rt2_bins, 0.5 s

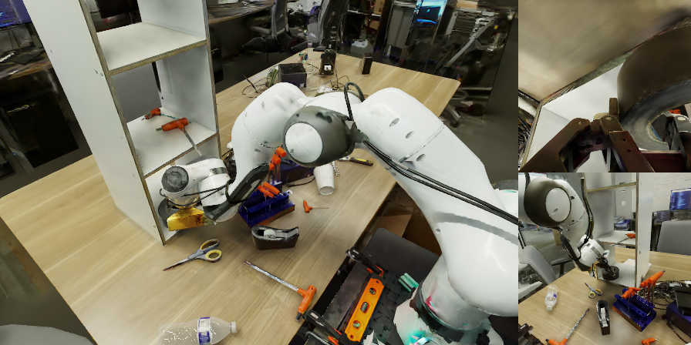R 765 70 79, 42 -33 -85, 60 80 -2, 30. Camera 99 461 855, 50 -58 -65, -75 -66 0

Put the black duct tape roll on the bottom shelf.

0 147 134 121 130 131 140 255
